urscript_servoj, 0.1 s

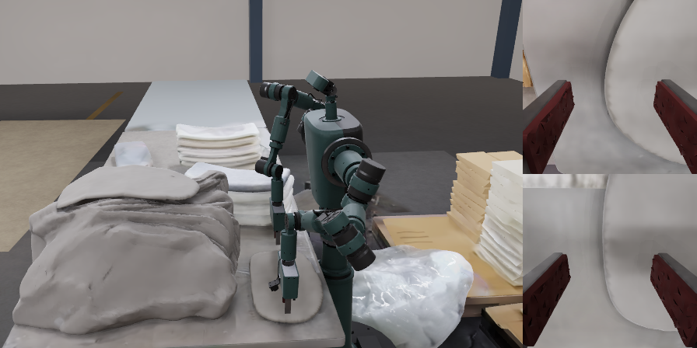R joints 32 132 108 87 2 23 -136, 195 -25 65, -1 0 -100, 2 100 0, 46. L joints -28 19 59 -151 -57 66 -82, 227 419 70, 1 0 -100, -2 -100 0, 46. Camera 441 1714 971, -10 -93 -34, -99 11 0
servoj([0.5664, 2.3045, 1.8878, 1.5193, 0.0375, 0.3988, -2.3664]) # right
rq_move(118) # right
servoj([-0.4819, 0.3307, 1.0353, -2.6367, -0.9985, 1.1503, -1.4391]) # left
rq_move(120) # left

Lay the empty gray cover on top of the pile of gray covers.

servoj([0.5346, 2.3119, 1.8671, 1.5093, 0.0369, 0.3844, -2.3704]) # right
rq_move(120) # right
servoj([-0.4460, 0.3267, 1.0411, -2.6393, -0.9618, 1.1479, -1.4615]) # left
